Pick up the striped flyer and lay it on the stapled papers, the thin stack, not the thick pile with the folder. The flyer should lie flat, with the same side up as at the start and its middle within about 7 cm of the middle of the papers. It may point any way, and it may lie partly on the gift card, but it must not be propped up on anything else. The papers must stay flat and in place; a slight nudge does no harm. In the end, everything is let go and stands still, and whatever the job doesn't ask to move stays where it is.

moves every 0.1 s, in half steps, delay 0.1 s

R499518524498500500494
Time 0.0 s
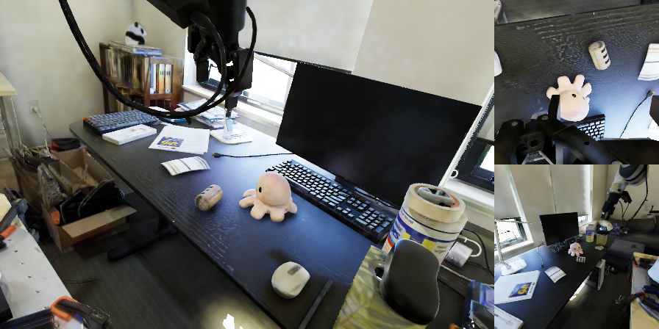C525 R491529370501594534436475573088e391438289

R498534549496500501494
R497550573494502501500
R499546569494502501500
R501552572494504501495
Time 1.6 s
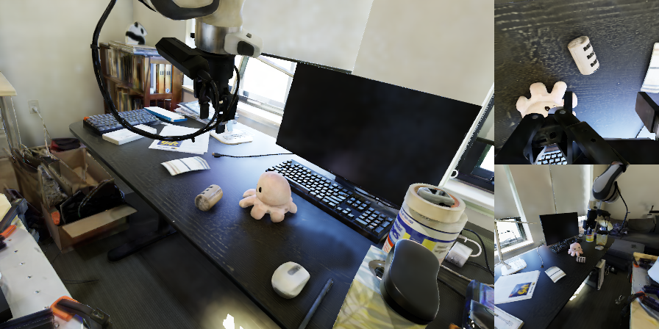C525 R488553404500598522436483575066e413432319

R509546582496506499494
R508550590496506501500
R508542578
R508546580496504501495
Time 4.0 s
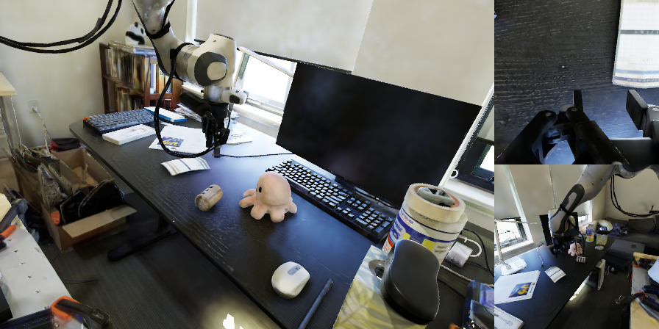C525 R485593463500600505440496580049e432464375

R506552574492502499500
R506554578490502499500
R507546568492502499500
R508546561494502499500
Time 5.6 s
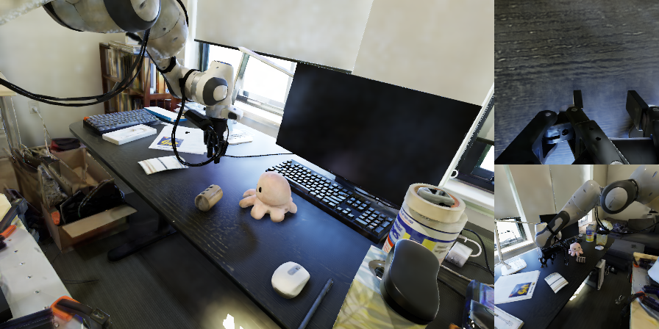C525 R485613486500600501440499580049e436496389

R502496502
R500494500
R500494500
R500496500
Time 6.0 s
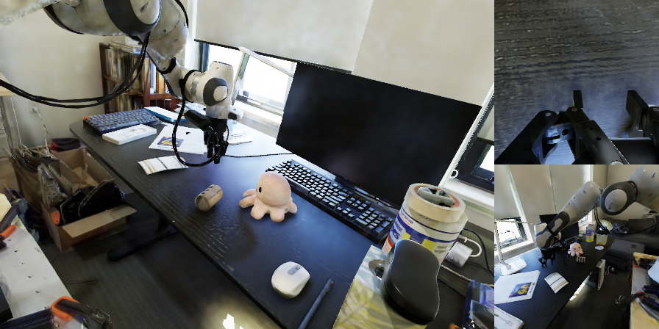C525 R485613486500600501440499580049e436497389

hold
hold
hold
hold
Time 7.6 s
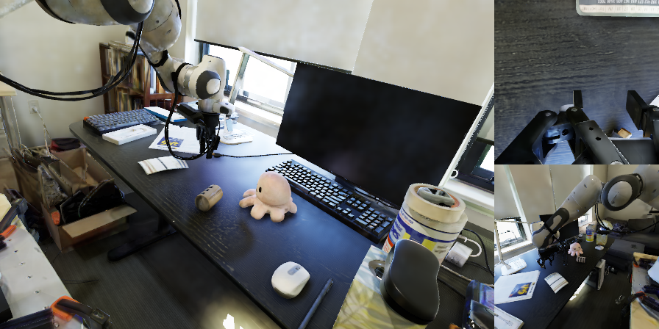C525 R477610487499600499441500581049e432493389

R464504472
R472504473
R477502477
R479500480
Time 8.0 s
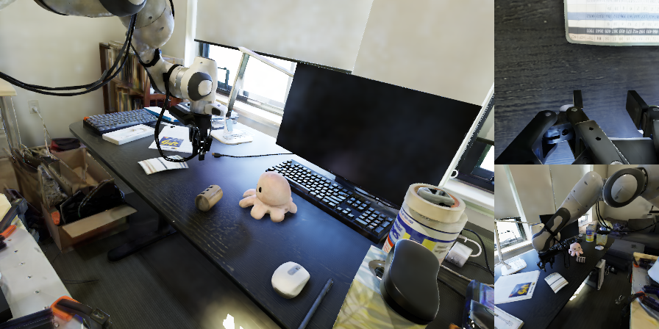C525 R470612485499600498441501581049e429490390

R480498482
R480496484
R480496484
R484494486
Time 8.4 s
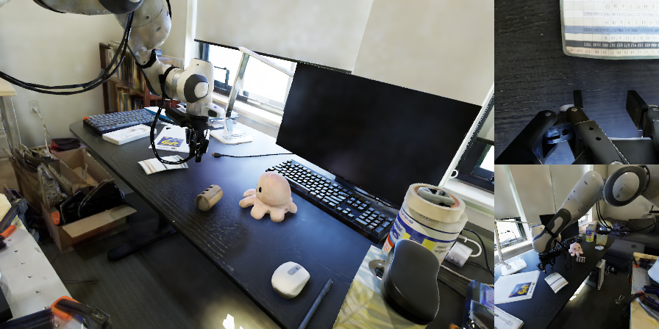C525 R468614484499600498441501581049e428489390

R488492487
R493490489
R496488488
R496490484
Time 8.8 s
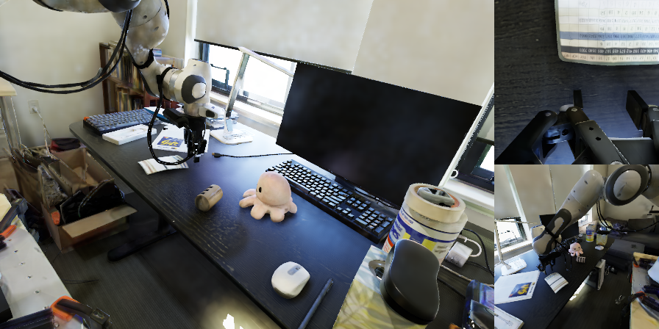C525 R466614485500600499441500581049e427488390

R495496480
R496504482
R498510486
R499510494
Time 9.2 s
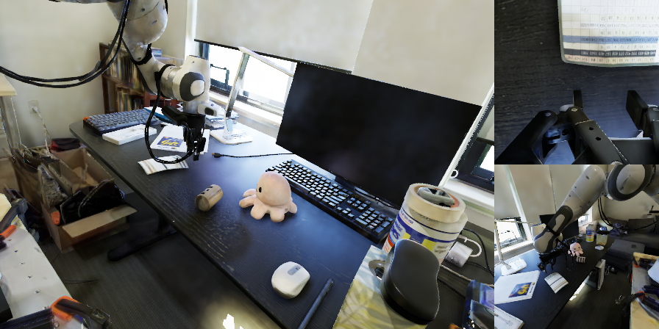C525 R466612483500600500441500581049e427485389

R502508500
R502504504
R503502506
R503502506
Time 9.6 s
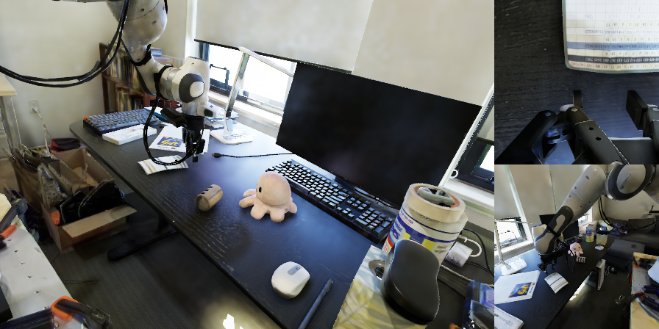C525 R466613482500600500441500581049e427485388

R503502506
R503502506
R503502506
R503502506
R503502506
R503502506
R501504504
R500506502
R500506500
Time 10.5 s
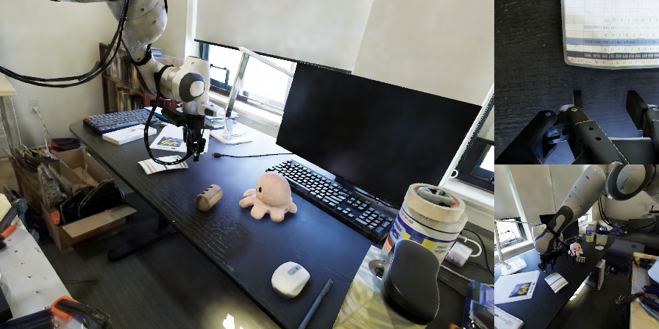C525 R466612483501600500441500581049e427485389

hold
hold
hold
hold
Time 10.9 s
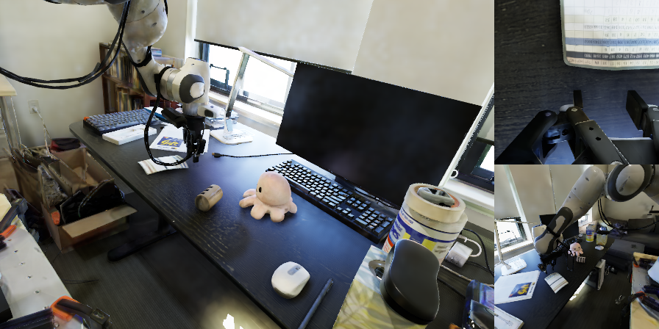C525 R466613483501600500441500581049e427486389

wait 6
R492500503
R487504510
R487510510
R489516507
R490516503
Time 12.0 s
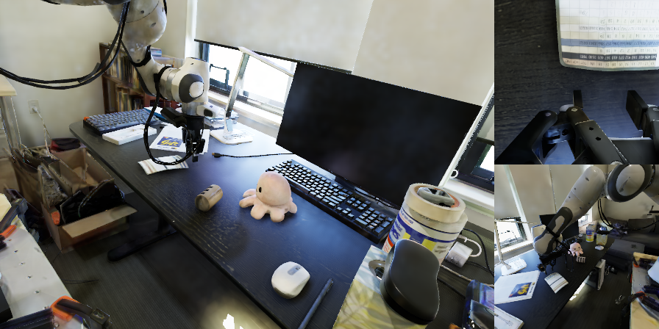C525 R465613483500600500441500581049e426486389

R490514499
R487508496
R483504494
R478502489
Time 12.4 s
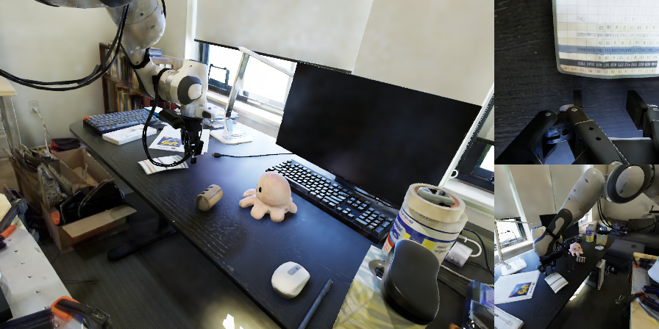C525 R464615483500600499441501581049e426487390

R476502483
R473500479
R471496476
R466490472
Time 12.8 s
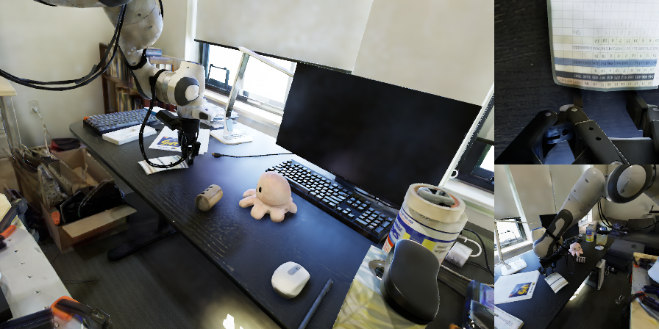C525 R461616482500600498441501581049e425487390

R461490467
R457490461
R456490459
R456490459
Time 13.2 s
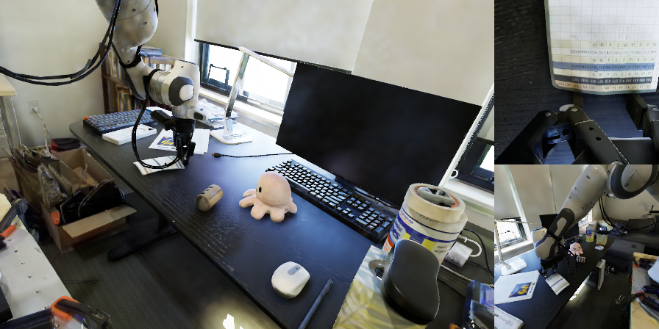C525 R457616480500600498441501581049e423484389

R456490457
R458490457
R458490457
R456490459
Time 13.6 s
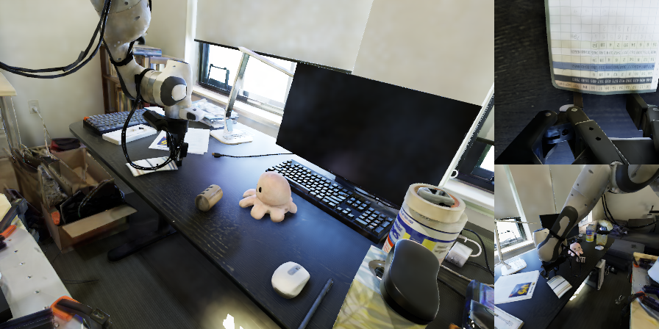C525 R451616476500600498441501581049e420480388

R456490459
R456490459
R456490459
R456490459
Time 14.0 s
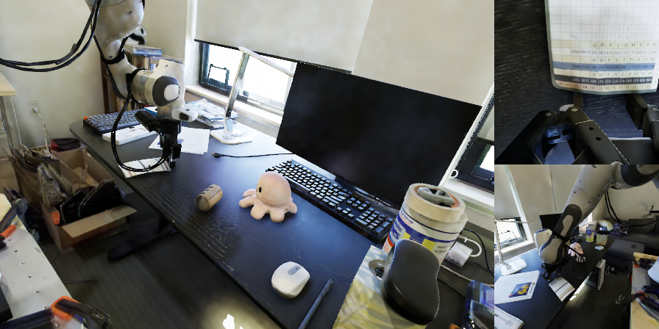C525 R446616472500600498441501581049e418476387

R459490461
R465490466
R470490470
R472490473
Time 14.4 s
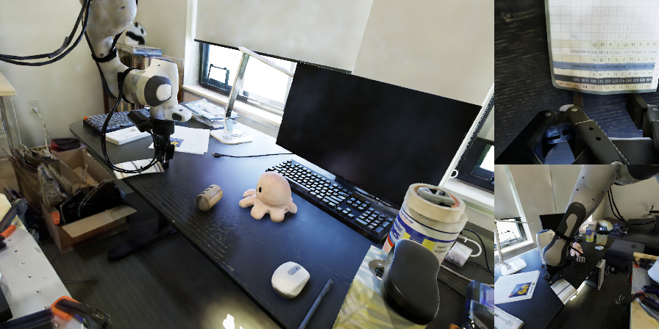C525 R442616468500600498441502581049e416474385

R475492475
R477492479
R477492479
R477494479
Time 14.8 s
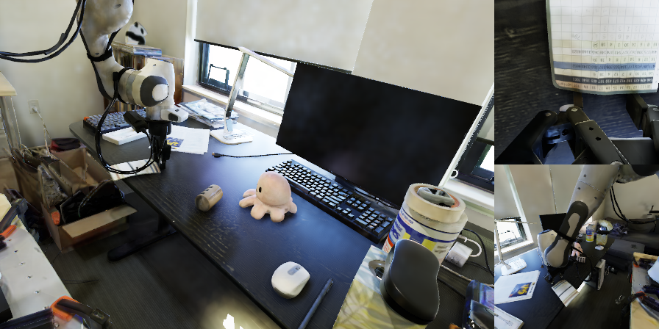C525 R440616467500600498441502581049e415472385

R479494480
R482494484
R484494486
R486494488
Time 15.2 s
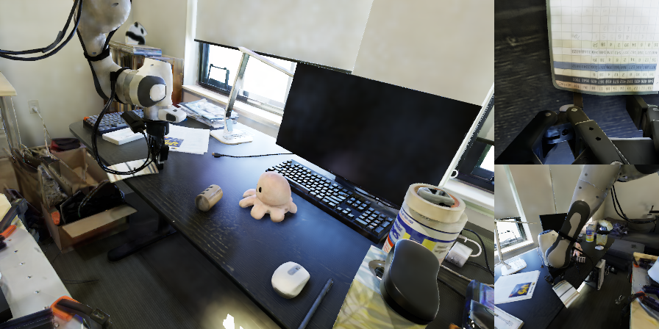C525 R439616465500600498441502581049e414471384

R489494489
R489494489
R489494489
R491494493
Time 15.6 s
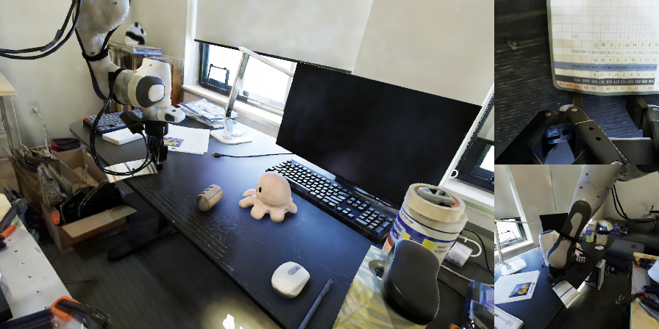C525 R438616464501600499441501581049e414471384

R494494499
R498494502
R501496504
R502498504
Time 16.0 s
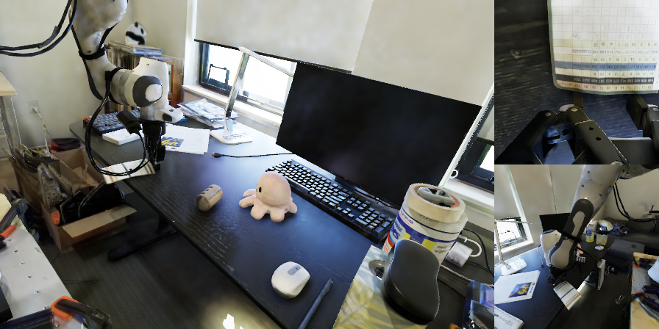C525 R437616463500600500441500581049e414469383

R502500504
R502502504
R502502502
R502502502
R502502502
R502502502
R502502502
R507486505
R511470509
R509444507
R504424501
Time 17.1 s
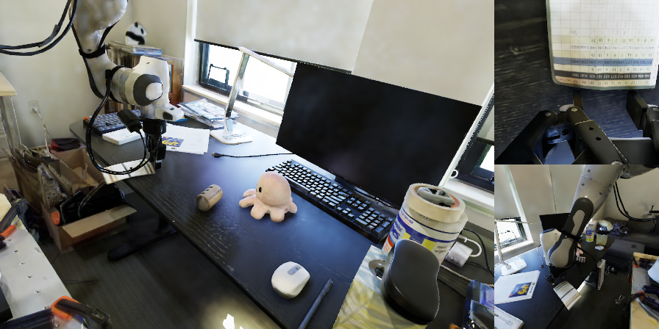C525 R437614465500600501442500581049e413468382

R493412491491486491500
R485408480485476480500
R468416468480468468500
R451426462479464464500
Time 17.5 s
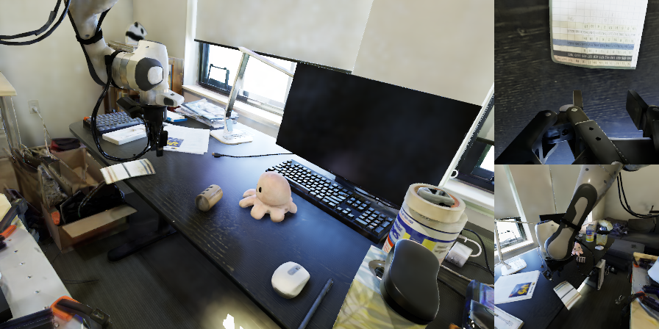C525 R437603466505600500436503577049e411463379

R436442456479462462500
R434456454479462460500
R435470452479464460496
R438478454481464460500
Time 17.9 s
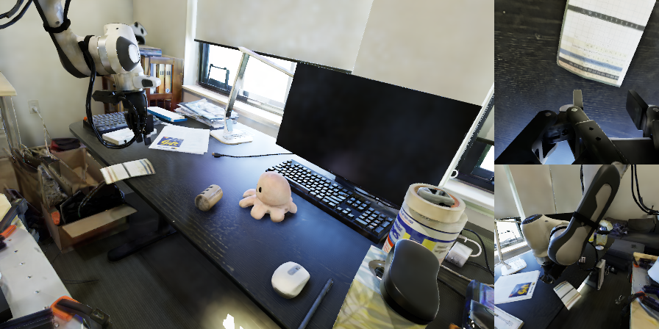C525 R428595464521598495426519564049e402459375

R440488455481464460495
R440492459481464460500
R443500461480464458500
R443506467482464458500
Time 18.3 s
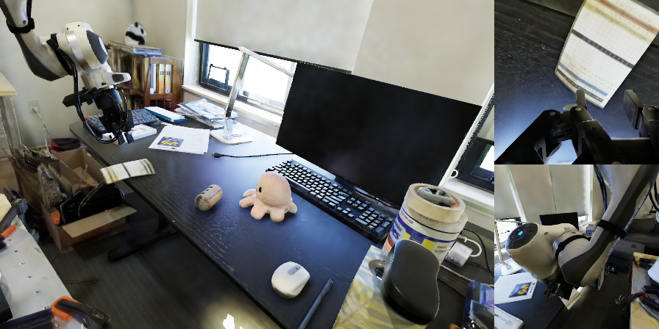C525 R415594458541591493420540544043e390458372

R446516471482464456500
R448524474482462456500
R453530480482462456500
R454534486484462456500
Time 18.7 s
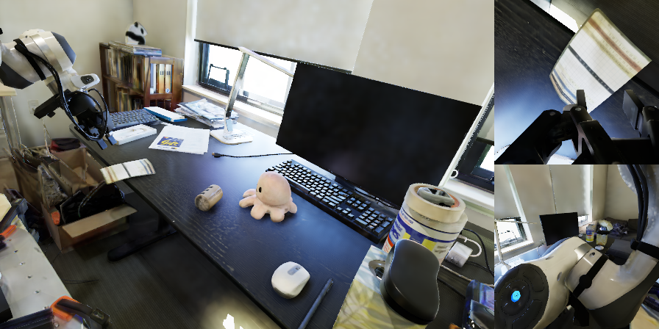C525 R404597452558581495422557524043e380460371

R461538493486464455500
R468538500489468459500
R476532505491474465500
R489528511494480471500
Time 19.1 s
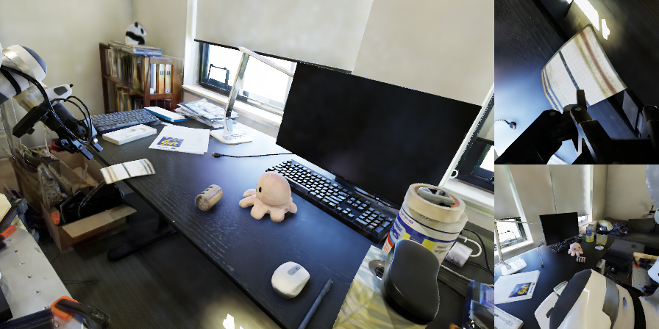C525 R396603447570572501428570507043e371466371

R500524516495484474500
R505520520497488478500
R507516519498490482500
R504512518500492484500
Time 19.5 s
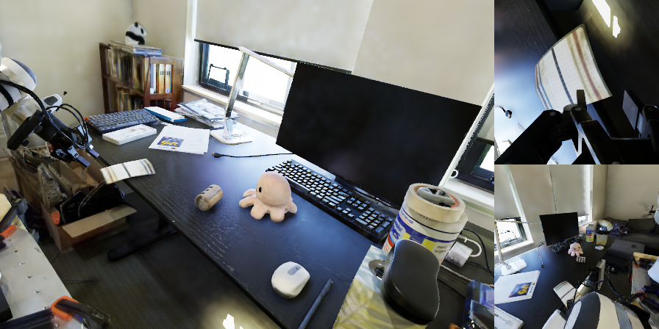C525 R394609446576565505435576498043e365472372

R504510516500492484500
R502508514500492484500
R502508512500492484500
R502504514500494486500
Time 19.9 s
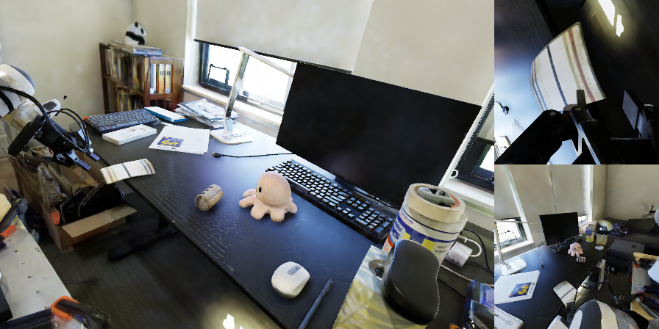C525 R394612446578563506438578495043e363475373

R504500514500496488500
R504494516503498490500
R506490515503498490500
R506490515503498490500
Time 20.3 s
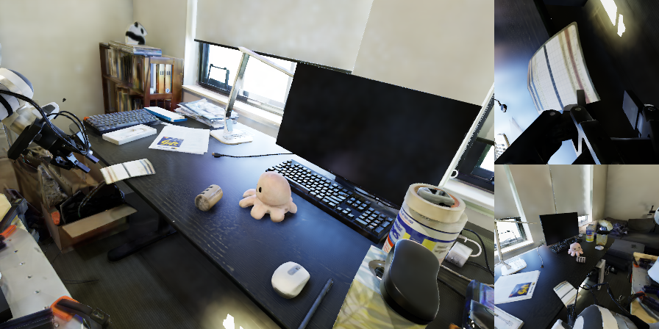C525 R393613446578562507439579494043e362477373

R506490513503498490500
R504492512501498492500
R501496508501498494500
R501498506
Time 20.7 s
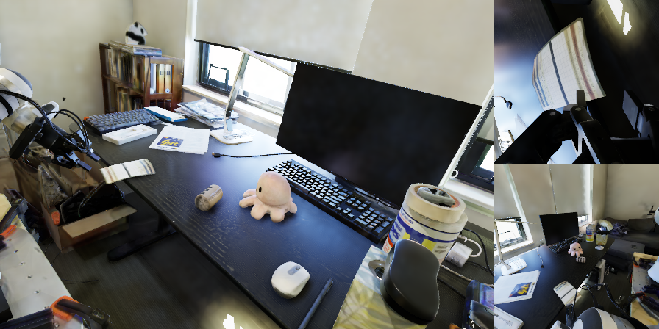C525 R394612448580559508441580494043e362478373

hold
hold
hold
hold
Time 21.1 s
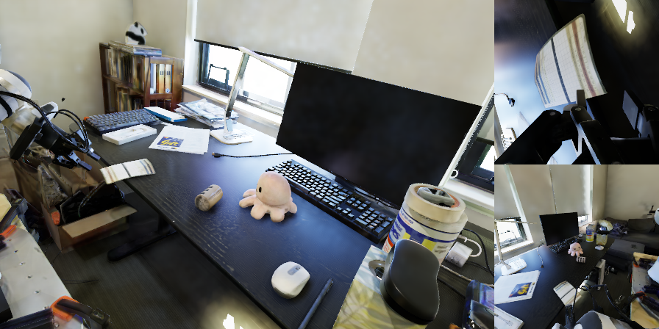C525 R394612448581558509443582494043e360479373

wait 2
R504512498
R506526499
R514530500
R523530503
R531524506
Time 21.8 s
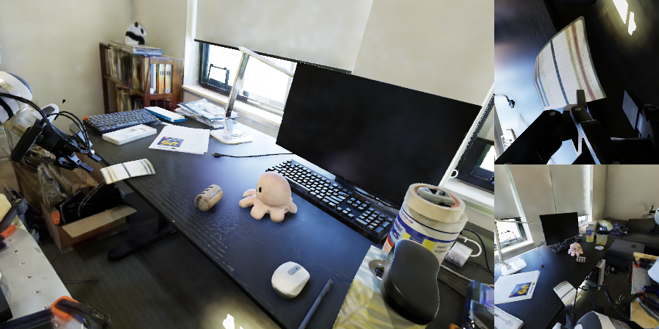C525 R395613448582557508444582494043e360480373

R537520509
R538514511501500506500
R536510510501500508500
R527510505499500508500
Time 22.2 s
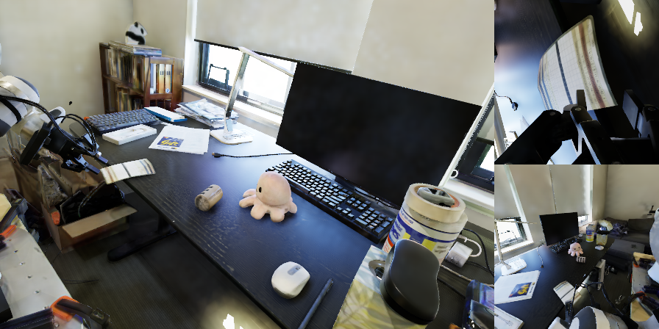C525 R400614449583555508445583494043e361481375

R516512500499500508500
R507512495499498508500
R501512496499498508500
R501510496499498508460
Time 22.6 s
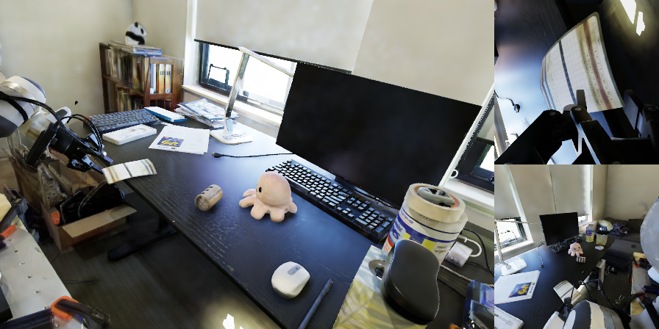C525 R403614450583555508445583495043e362481375

R503506496499498508460
R508494497499498508460
R514478496499500506470
R514452496499500506481
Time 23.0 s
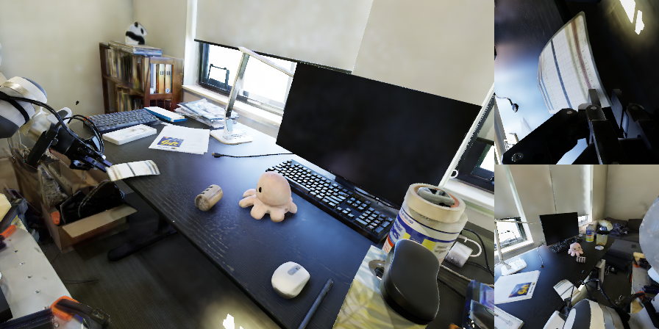C525 R404615450583556508445583495015e362481375

R513430494499500506489
R509406491497500506490
R508388487495498507491
R504364481495498505491
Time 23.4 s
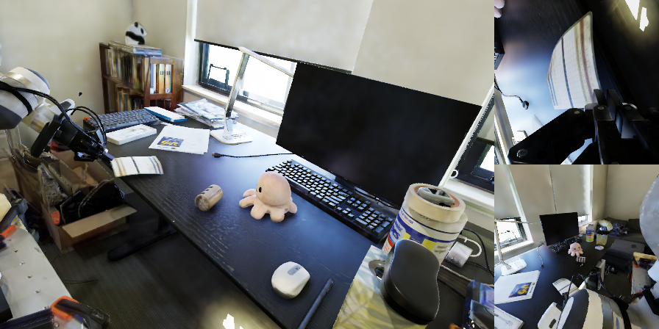C525 R406607452582556509444583496008e364475373

R499348478495500505493
R495364474495500505494
R492388473495498505500
R496430472494498503500
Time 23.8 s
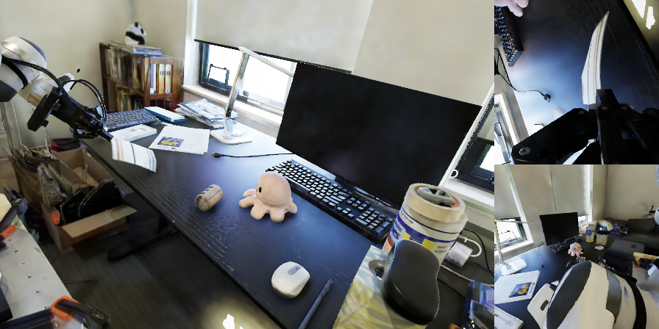C525 R407590453582557509443582497003e369464368

R501462474494498501500
R503482477494498499500
R504490481494498499497
R502492486
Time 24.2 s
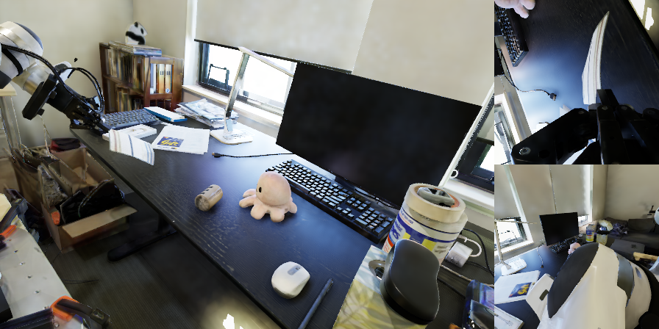C525 R406582451581558509442581496003e372458364

R501490490
R499488494
R499490496
R500494498
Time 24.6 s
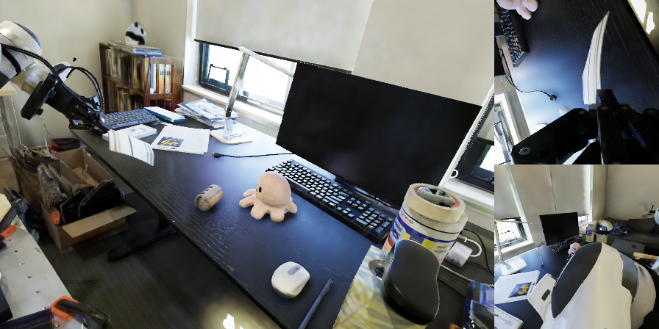C525 R406582450581558508443582494003e372457363

hold
hold
hold
R500504500
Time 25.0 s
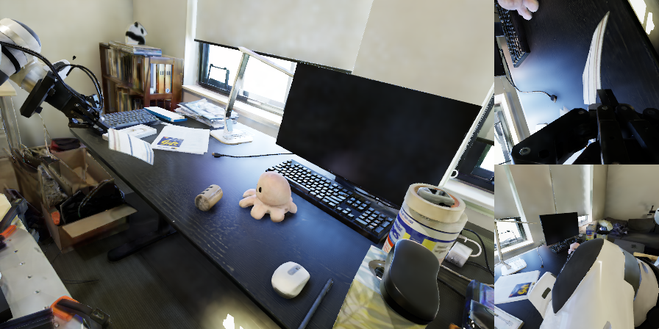C525 R406581449581558508442581493003e373456363

R498504502
R498504502
R498504502
R498504502
R498504502
R510494529502494500498
R519486556502486500498
R529480581500478500498
R533484599500474502498
R536490606501474504498
R538498606501474504498
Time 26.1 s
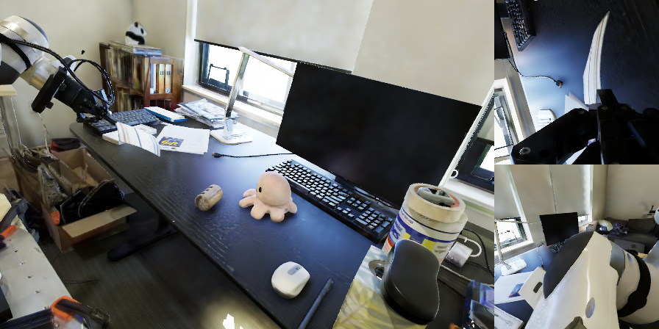C525 R410577458581557516444582489003e374456364

R536504608500472502498
R536510610500472502498
R534512610498472500498
R533514613498472500498
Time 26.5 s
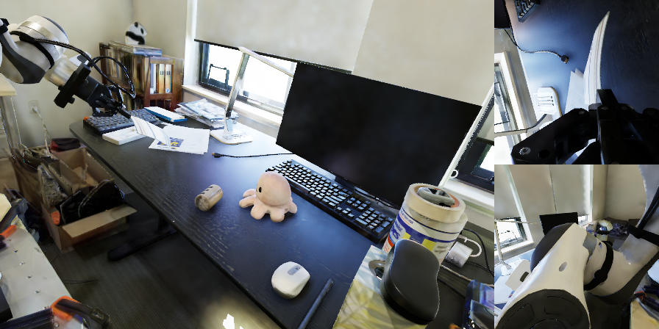C525 R416575471578558525445582482003e377458367

R533514615500470500498
R533516615500470502498
R535516614500470502498
R535518614500470502498
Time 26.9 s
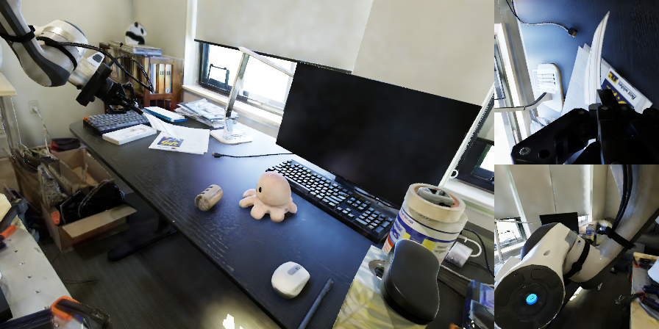C525 R420575483574558534448582476003e379461371

R535518614500470500498
R533520615500470500498
R533524615500470500498
R531524615500470500498
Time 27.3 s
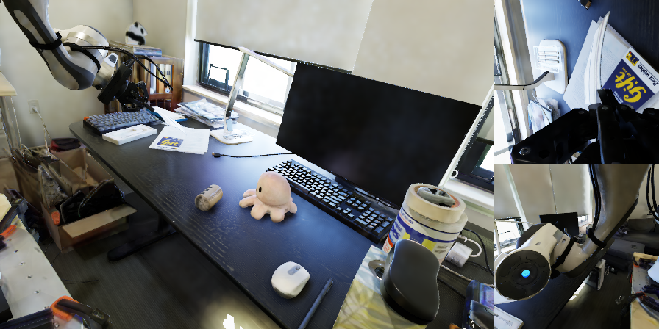C525 R426575499569558544451582469003e383467378

R531526615500470500498
R533528617500470500498
R531530615500470502498
R531542613500474502498
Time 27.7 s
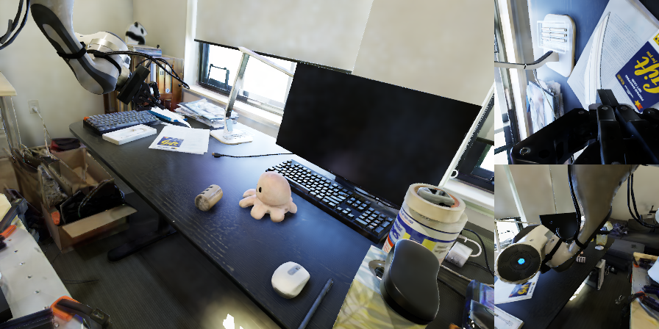C525 R431576512563558552456582463003e388474384

R528552611500480502498
R524556606500486502498
R511570581501490504498
R499580557503492506498
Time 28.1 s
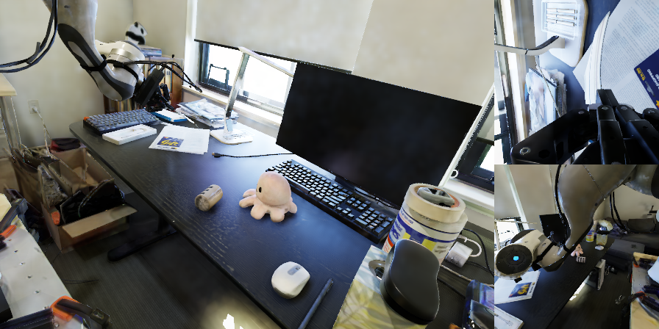C525 R437580524560557556460582459003e394484390

R483588524503494506498
R470592504503494506498
R467590494503496506498
R469582492504496503498
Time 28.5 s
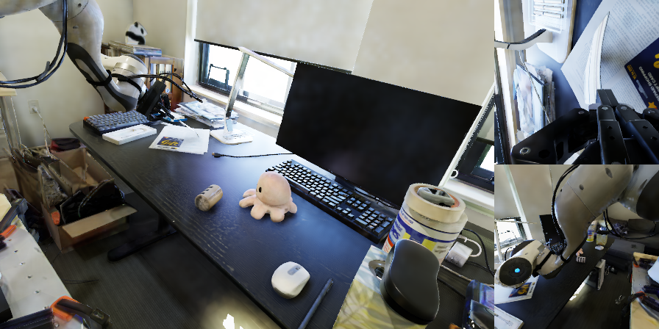C525 R436590527559558557461582458003e395493393

R477570491503498506497
R481576490501498506497
R485578490501498508497
R489578491501498506496
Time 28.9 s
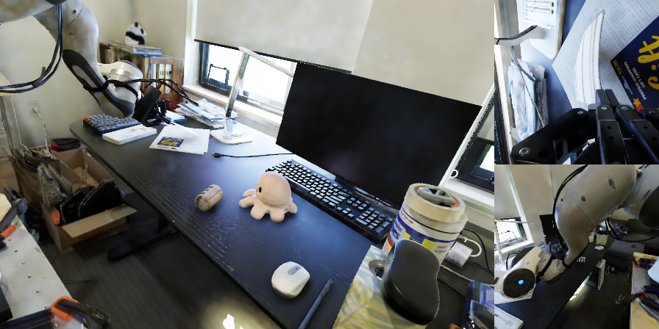C525 R432595526559557557462582458004e392496393

R491574491501498506496
R497572494501498506514
R502566498501498506507
R504562499501498508506
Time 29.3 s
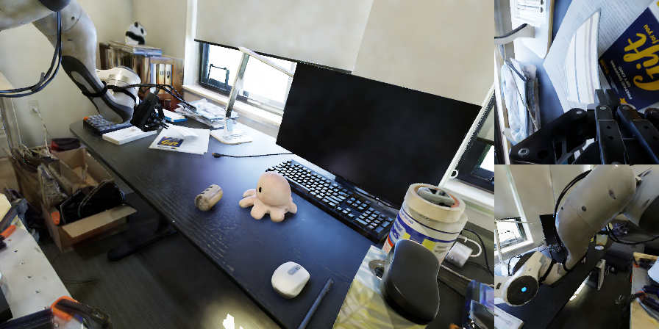C525 R431601525559557557462582458010e391499394

R503550508503498508505
R502540512503498508509
R502534514505498505506
R502528514503498506500
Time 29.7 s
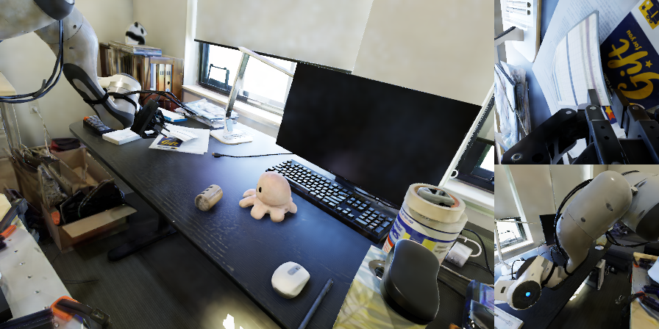C525 R432606524559557557461582457021e392503395

R502524512503498506500
R501522510503498508500
R501520508503498508500
R501520508503498508500
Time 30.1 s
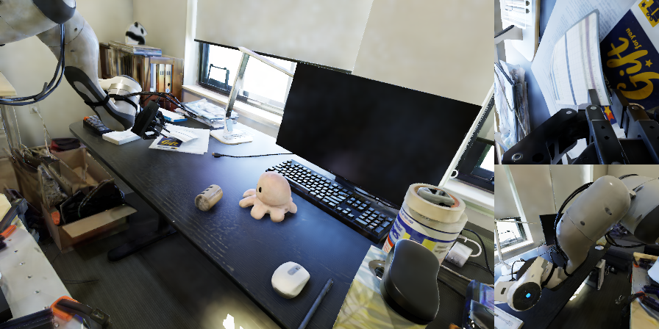C525 R432607524559557557462582458020e392504395

R501520506503498508500
R501518506503498506500
R501512504
R501506504
